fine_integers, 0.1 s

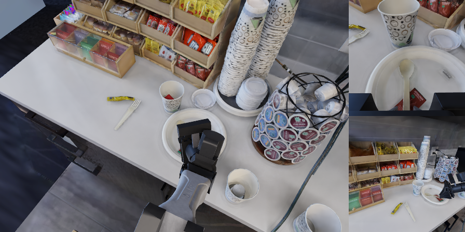R 466 128 34, 60 59 -55, 70 -72 -1, 25. Camera 150 -8 769, 46 28 -85, 51 -86 0
46553,12786,3351,-23041,-9244,-12358,2547

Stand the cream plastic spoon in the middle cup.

46854,12758,2687,-23288,-8871,-12495,2639
